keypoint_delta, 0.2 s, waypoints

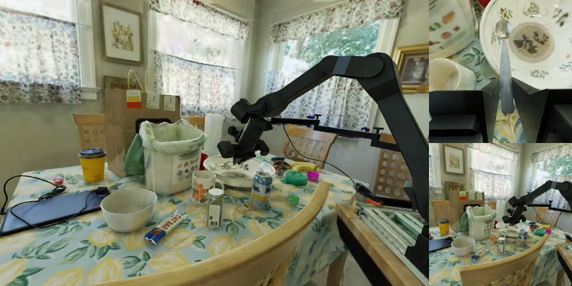R 98 218 688, -23 86 46, 90 1 43, 14. Camera 356, 1 21 98, 100 -7 0

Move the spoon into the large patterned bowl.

R567554572510492520502492512
